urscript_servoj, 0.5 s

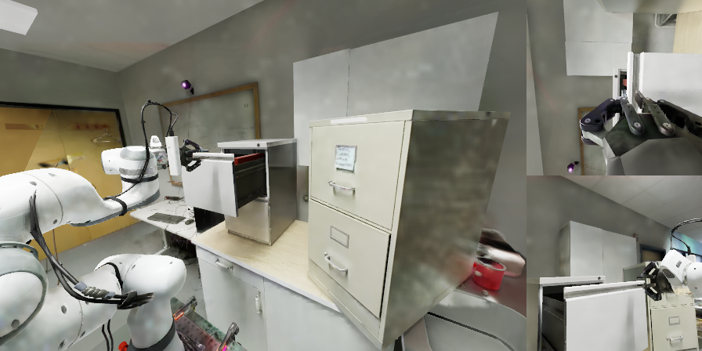R joints 25 -69 7 -155 -76 139 -8, 365 107 652, 98 -21 -4, -4 2 -100, 25. Camera -176 -552 734, 81 54 -23, 54 -84 -5
servoj([0.4437, -1.2022, 0.1159, -2.7077, -1.3332, 2.4307, -0.1408])
rq_move(183)

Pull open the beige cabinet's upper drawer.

servoj([0.4486, -1.3514, -0.0419, -2.7942, -1.2729, 2.3649, -0.3299])
rq_move(166)
